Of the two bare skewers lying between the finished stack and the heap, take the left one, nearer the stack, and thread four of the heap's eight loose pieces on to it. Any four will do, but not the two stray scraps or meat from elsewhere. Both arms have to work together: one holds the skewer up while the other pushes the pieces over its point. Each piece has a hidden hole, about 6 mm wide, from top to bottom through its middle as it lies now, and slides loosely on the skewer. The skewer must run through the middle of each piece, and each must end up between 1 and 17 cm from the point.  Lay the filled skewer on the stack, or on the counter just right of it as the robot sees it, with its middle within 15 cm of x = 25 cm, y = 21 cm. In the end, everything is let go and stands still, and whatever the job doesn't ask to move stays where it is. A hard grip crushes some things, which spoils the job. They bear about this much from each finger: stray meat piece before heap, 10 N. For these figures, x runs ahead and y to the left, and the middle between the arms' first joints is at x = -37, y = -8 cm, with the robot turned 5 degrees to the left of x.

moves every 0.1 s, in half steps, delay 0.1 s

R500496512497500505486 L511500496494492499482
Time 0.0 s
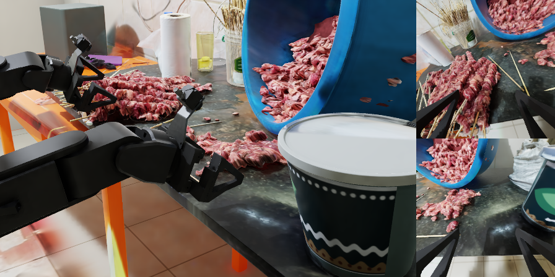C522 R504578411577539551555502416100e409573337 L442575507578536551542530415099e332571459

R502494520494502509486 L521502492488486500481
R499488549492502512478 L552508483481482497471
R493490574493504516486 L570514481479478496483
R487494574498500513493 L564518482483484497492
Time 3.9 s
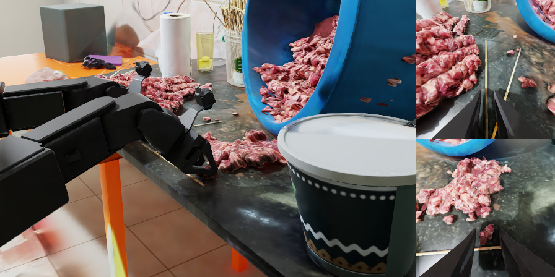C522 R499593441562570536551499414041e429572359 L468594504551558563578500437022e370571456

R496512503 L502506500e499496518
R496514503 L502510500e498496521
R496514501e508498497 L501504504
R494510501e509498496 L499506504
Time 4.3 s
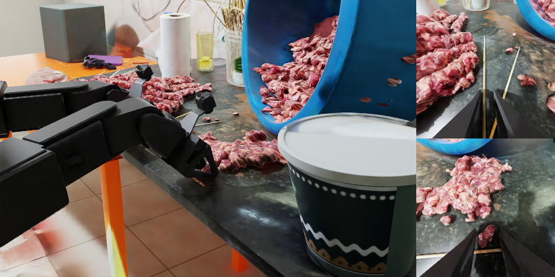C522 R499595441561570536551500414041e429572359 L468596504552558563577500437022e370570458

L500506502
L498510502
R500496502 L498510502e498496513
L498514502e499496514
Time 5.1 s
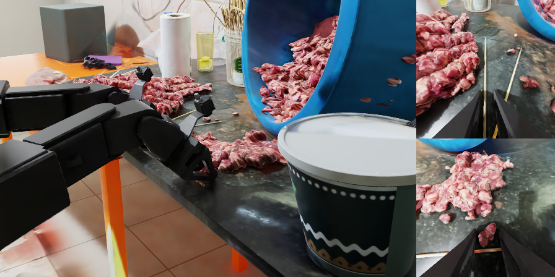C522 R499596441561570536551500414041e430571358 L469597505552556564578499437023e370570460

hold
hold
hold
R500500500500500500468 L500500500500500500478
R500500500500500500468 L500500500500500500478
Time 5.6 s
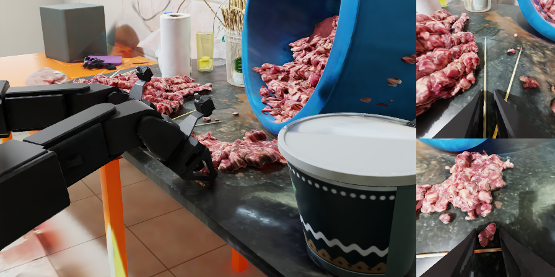C522 R499596441561570536551500414035e430571358 L469597505552556564578499437016e370570460

R500492500500500500481 L500494500500500500491
R500484500500500500493 L498488500
R499460504505498505493 L498468500502508498500
R502438510512496510493 L498452502501516496500e472494538
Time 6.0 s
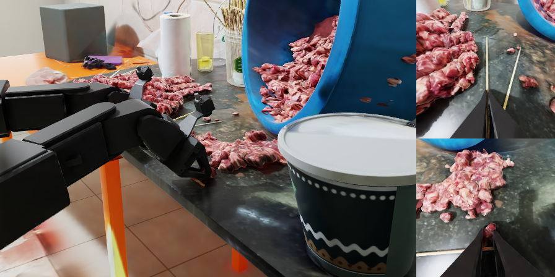C522 R498596441559572536551500414017e430571358 L469596504552558563577499436002e370569462

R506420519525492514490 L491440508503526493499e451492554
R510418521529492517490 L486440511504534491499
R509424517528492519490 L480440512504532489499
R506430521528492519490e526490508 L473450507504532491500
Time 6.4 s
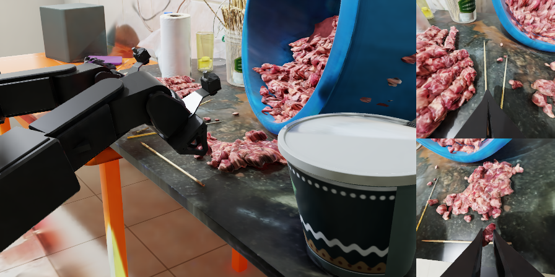C522 R496585445545574551555521420017e433570358 L469585506567554551563497422000e362567472

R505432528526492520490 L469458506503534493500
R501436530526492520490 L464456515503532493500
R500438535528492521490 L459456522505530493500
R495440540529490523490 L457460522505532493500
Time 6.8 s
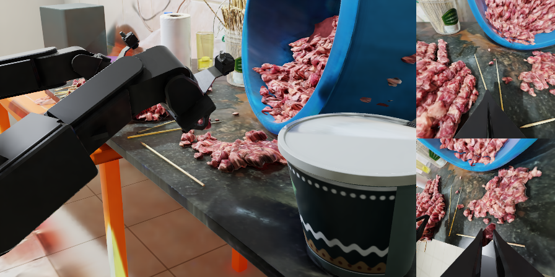C522 R496574450529569566555545429017e438569361 L465577506580551532540495408000e351563483

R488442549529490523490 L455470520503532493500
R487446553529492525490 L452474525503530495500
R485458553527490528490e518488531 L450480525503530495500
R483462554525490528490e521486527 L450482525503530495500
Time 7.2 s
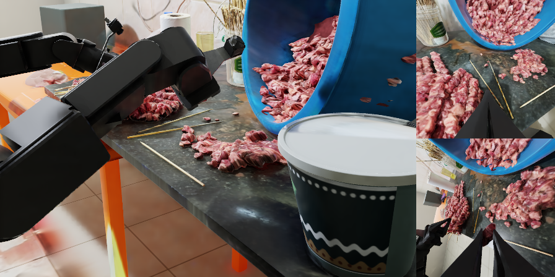C522 R493563458511557581550567445017e440567367 L459570509589545510515494401000e339554495

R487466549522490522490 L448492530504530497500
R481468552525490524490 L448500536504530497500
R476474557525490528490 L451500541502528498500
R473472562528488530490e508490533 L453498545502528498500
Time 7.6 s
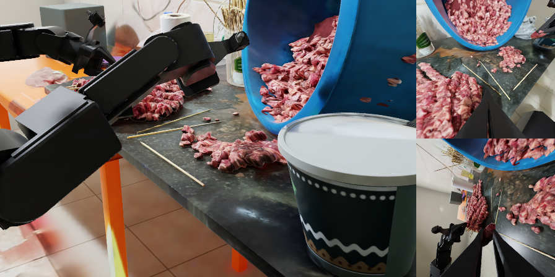C522 R490556467496543590540583462017e442565372 L449567511590541487488495401000e330544504

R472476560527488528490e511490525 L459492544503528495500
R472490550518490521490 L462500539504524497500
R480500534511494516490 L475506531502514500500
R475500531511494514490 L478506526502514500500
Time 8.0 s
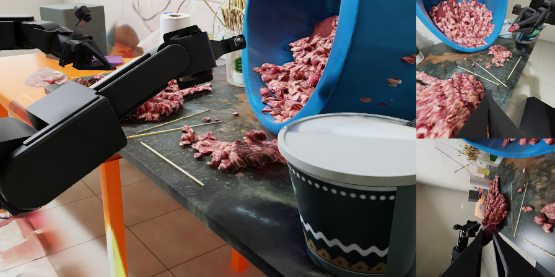C522 R485551477484526595527594479017e443564376 L441565516587537468467497406000e328534511

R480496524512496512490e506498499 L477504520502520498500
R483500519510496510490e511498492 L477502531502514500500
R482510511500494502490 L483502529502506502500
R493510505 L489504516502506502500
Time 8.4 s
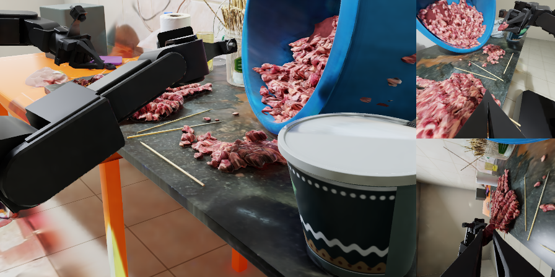C522 R481550481479517596521597488017e442564378 L437565519583535458455498411000e330531514

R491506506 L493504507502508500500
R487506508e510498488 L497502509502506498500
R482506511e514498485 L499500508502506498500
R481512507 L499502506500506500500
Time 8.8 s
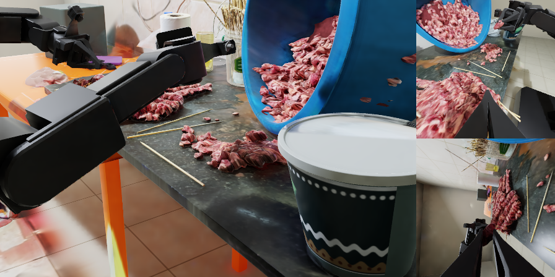C522 R480550483479515597520597489017e443564377 L435565520581536453450500413000e331529515

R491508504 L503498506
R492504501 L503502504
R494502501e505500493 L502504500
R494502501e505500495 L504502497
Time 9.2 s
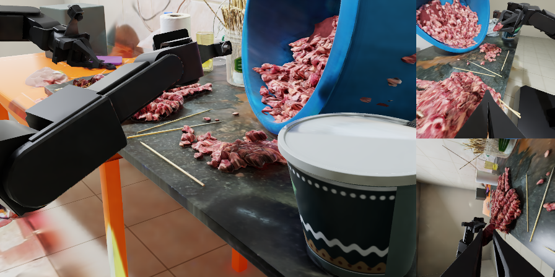C522 R478551484479516596520597488017e444563376 L434565521580535452449500414000e332529515

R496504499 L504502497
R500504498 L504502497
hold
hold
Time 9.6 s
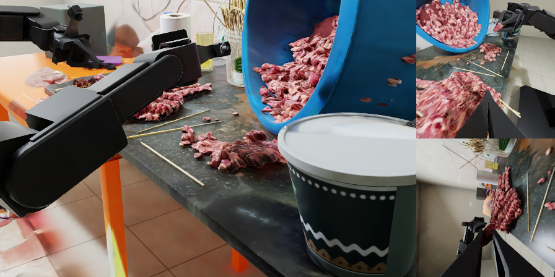C522 R478551484479516596520597488017e445563376 L434565521580536452449500414000e332529515

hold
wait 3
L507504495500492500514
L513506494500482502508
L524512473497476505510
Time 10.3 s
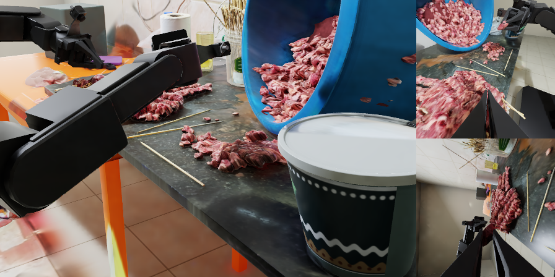C522 R478551484479516596520597488017e445563376 L436565523583537457454500411005e332530515

L531528460497470509500
L540526450497468507508
L543518444494470503507
L541516448496470503510
